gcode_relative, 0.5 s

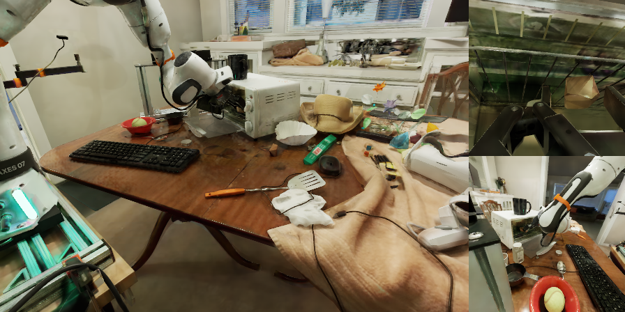R 794 31 89, 75 -8 -65, 11 99 1, 60. Camera 2 -665 378, 65 61 -45, 67 -74 -4

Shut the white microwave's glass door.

G91 G1 X-61.0 Y4.4 Z25.0 A0.0 B3.8 C-0.4 S59.8
